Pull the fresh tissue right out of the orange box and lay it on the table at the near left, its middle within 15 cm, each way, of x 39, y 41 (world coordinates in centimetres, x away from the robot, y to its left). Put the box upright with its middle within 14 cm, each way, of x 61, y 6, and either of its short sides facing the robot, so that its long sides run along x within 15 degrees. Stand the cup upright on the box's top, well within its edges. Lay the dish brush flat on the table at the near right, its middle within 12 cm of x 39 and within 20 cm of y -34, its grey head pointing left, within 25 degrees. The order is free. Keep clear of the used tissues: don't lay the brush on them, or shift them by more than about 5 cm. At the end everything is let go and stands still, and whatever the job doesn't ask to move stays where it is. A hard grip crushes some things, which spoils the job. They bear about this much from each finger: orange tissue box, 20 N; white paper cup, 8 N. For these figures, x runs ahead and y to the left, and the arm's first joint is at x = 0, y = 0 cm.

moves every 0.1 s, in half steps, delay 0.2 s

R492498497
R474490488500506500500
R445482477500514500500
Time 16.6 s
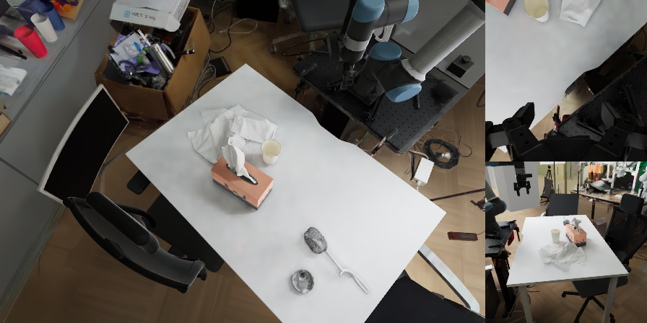C563 R586721444500600499501501600085

R409474458500522500500
R371470439500532500500
R334472419501540498500
R301482399501546498500
R274498382501552498500
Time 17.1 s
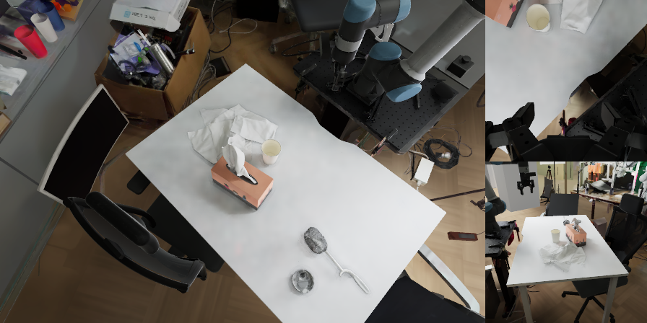C563 R574717438499600499511501599085

R322506405501542498500
R310524394500544500500
R300546384500546500500
R280572367500552500500
R327564391501542498500
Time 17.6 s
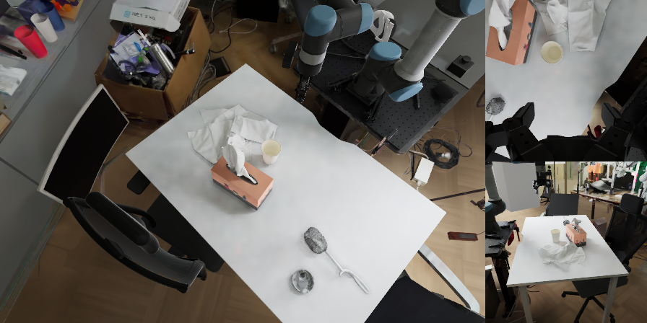C563 R544717423500600499535501594085

R324586384501544498500
R331604382501544498500
R329622375501546498500
R337634377501546498500
R356634388501542498500
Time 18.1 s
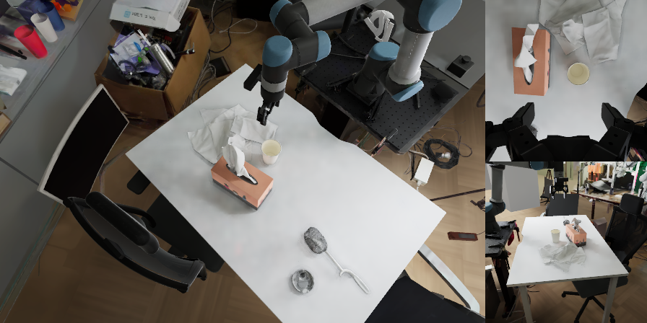C563 R516729405500600500556500583085

R385622407500534500500
R418596429500524500500
R449566455500516500500
R473540473500508500500
R488522486
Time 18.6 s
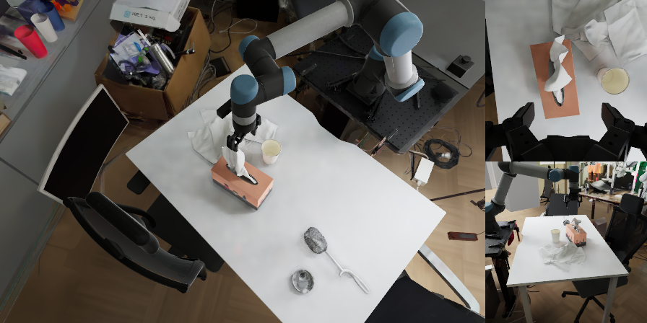C563 R497746390500600500571500571085

R496512492
R498508496
R500506497
R501506498
R501504498
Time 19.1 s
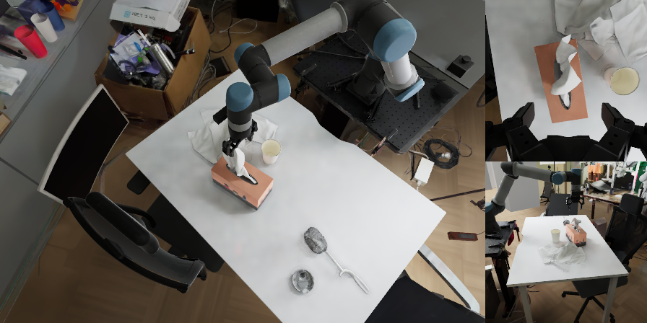C563 R495748389500600500572500570085

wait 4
R488532506
R465604521
R447674538
R444692545501498498500
R456656539
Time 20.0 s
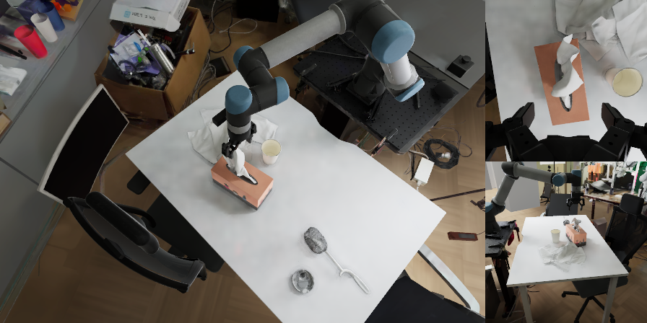C563 R493755389500600500572500570085

R473606530
R486560519
R493530512
R497516510
R498508509
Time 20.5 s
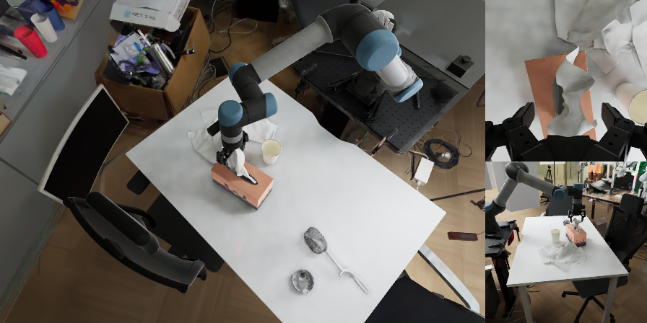C563 R488774393500600500571500570085

R500506507
R499502504
hold
hold
hold
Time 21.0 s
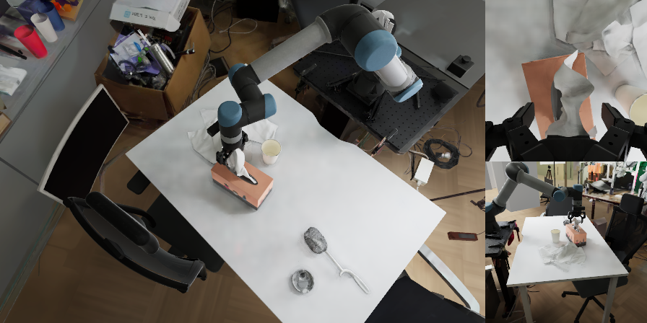C563 R488775394501600500571499570085

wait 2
R501496498500500500460
R501496498499500502460
R500496497499500502460
R500496497
R500496497499500502460
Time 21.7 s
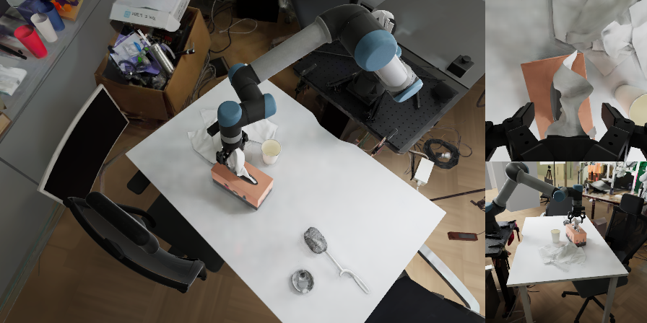C563 R488775394501600500571499570073

R500496500500500500460
R501496498500500500460
R501496498500500500460
R502476497500500500464
R506418492500500500478
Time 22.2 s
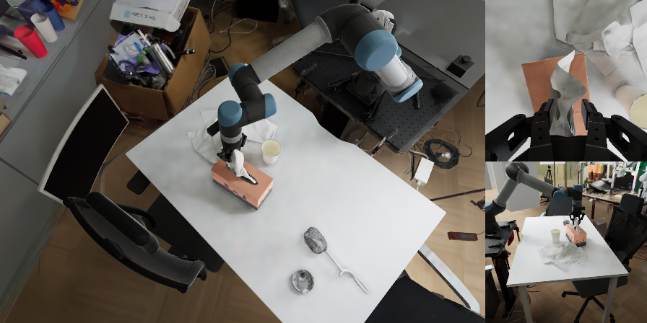C563 R488775394500600500571500570022

R517342488500500500489
R534266485500500500489
R531294488500500500489
R547266490
R558270496
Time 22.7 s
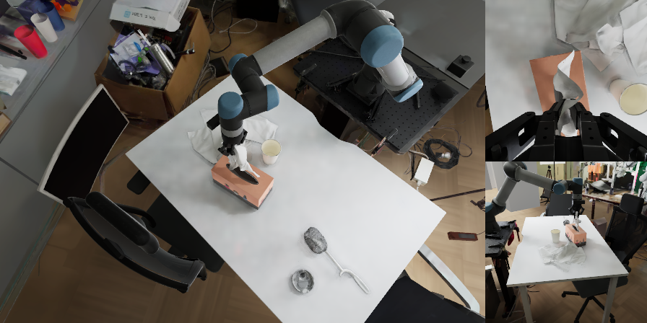C563 R490756393501600500571500570011

R557298500500500500491
R544352501500500500493
R529406501500500500493
R516450499500500500493
R507476500
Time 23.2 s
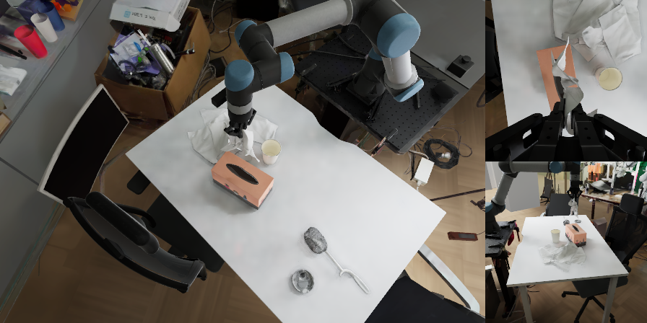C563 R497727393501600500571499570007

R503488500
R501494498
R501496498
hold
hold
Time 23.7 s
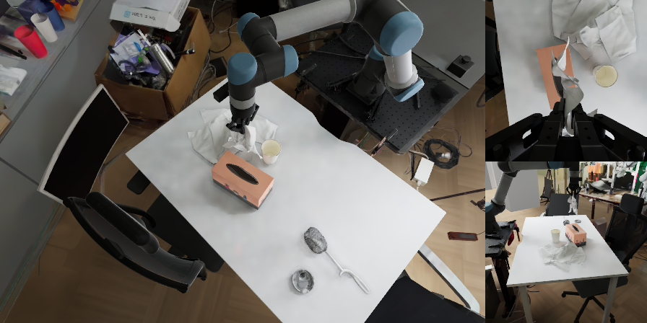C563 R498724393501600500571499570007

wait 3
R521528475500498493493
R587596410506496472493
R692692329516492442493
R682682341516492445493
R649646376513494455493
R740698344529494437493
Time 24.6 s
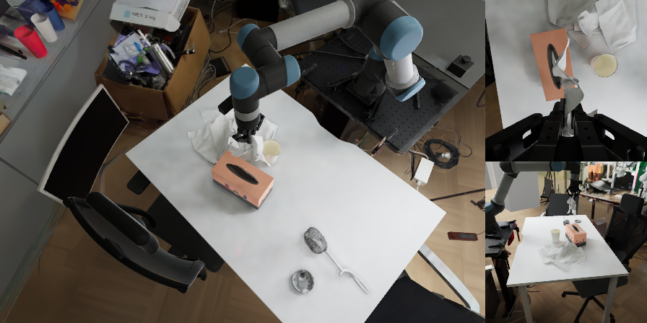C563 R511737380514599503569488571007

R694656383524496451493
R660626409521496461493
R771684383541496441493
R724648410535496453493
R684622430529498461493
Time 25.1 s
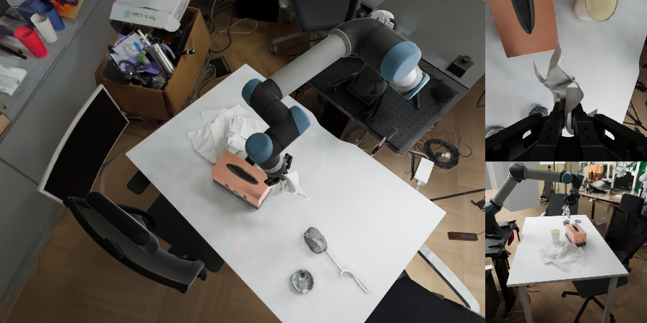C563 R539759362538591514561464570007

R794668422552496447493
R738634445544496458493
R694608460538498466493
R787642466559496457493
R727612479549496467493
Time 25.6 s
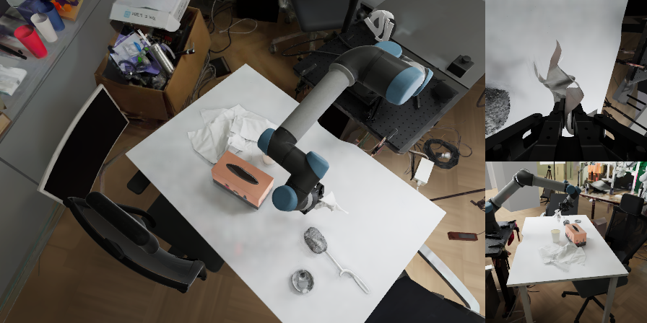C563 R576781349558574533547436561007

R682590486539496474493
R747610499557494470493
R691586505547496477493
R740600516561494475493
R713588521555494479493
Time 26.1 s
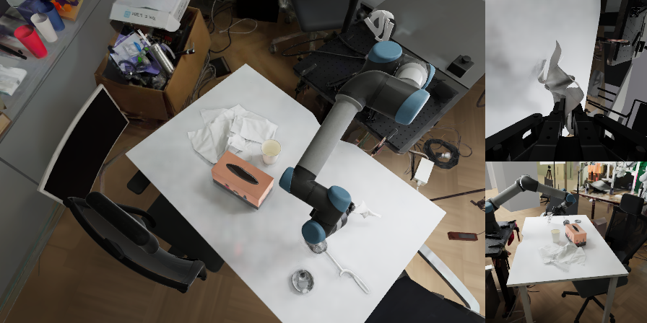C563 R609796346568554550534417543007

R662568520544496485493
R607546517529498491493
R559528511516498495493
R530516507510500497493
R514512505
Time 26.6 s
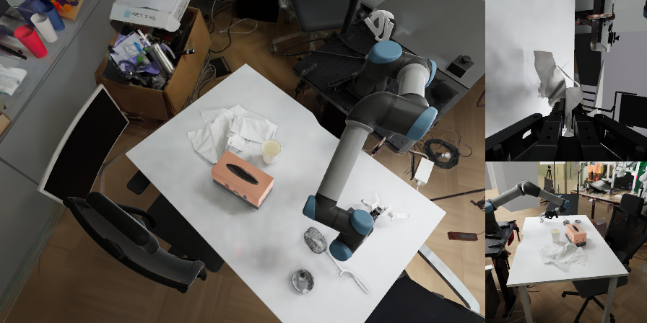C563 R634805348570536561526407524007

R506510505
R502508504
R500506503
hold
hold
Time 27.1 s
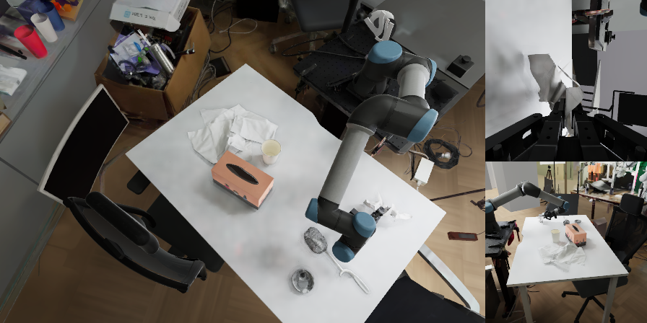C563 R636806349571534562526406522007

hold
R498498499497500500540
R498496499497500500540
R490490493497500500540
R484482485500500500540
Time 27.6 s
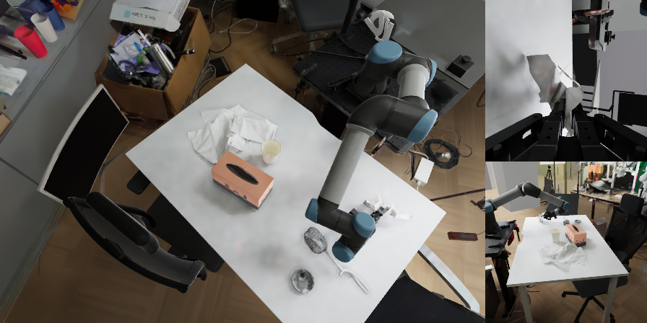C563 R636807349571534562525406522007

R475476479500500500540
R469474475500500500540
R467474473500500500539
R473480480500500500538
R473480480500500500531
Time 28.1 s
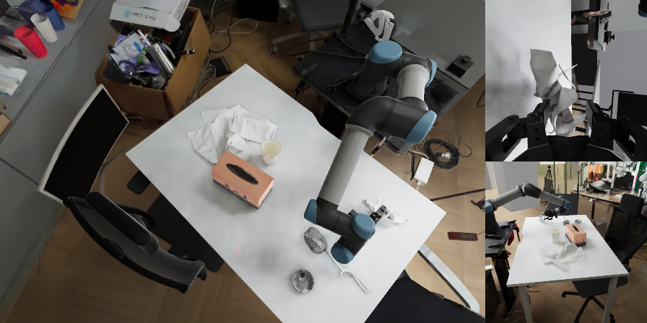C563 R633804347571534562526406522054

R473480480500500500518
R471478476
R469476475
R467476473
R465476474
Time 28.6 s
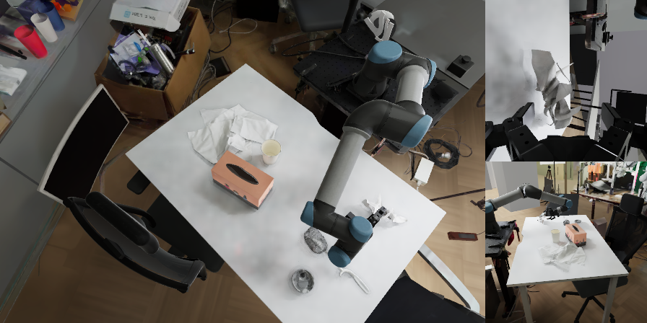C563 R629801343571534562526406523085

R465474474
R473480480
R480486487
R488492493
R492498497
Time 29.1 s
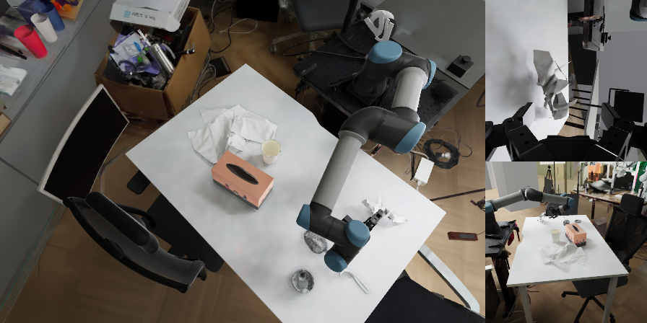C563 R625797339571534562526406523085

R494500498
R496500499
hold
hold
hold
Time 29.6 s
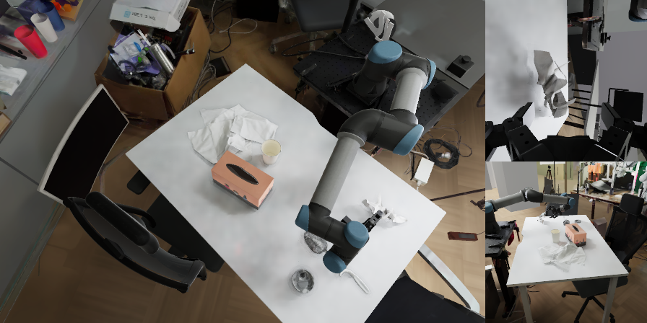C563 R624797339571534562526406523085

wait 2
R496502505502498501500
R482510517502494507500
R462520534505486514500
R437532555508478523500
R411540576509472534500
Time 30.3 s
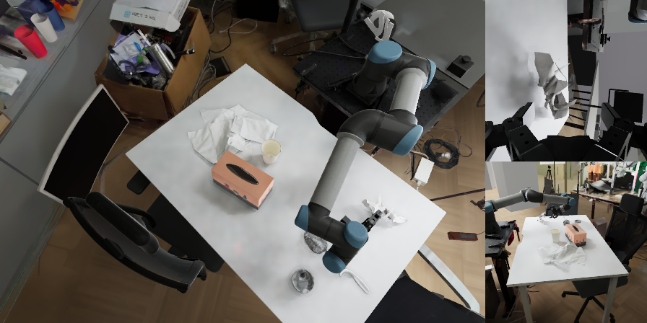C563 R623798340569534564526406522085

R384546596511464543500
R361550611512460554500
R341550621512454561500
R326548627513452570500
R317540629512452574500
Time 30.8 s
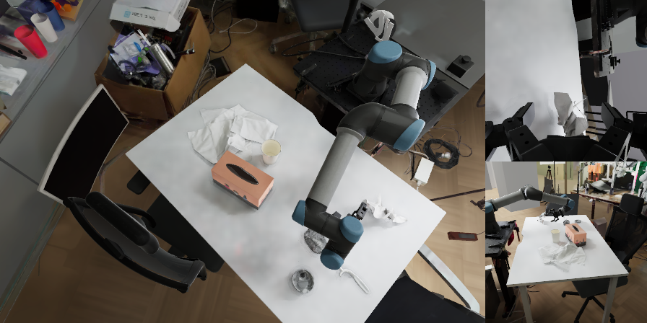C563 R607805353549542576541412523085

R315530629512452578500
R318518624509454582500
R327506616508456580500
R343494605506460576500
R360484591503464570500
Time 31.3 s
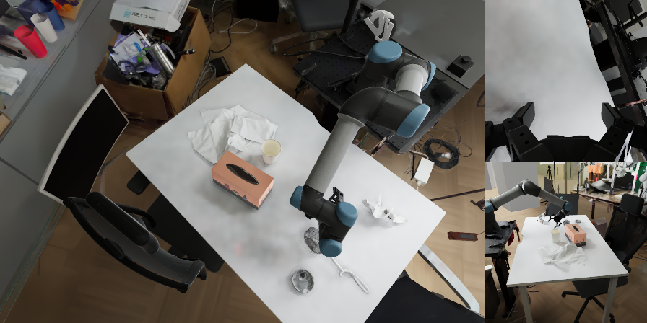C563 R579812373510549587565431531085

R383478577502468561500
R407476561500474550500
R434478546500480537500
R459482529499488524500
R478486516498494516500
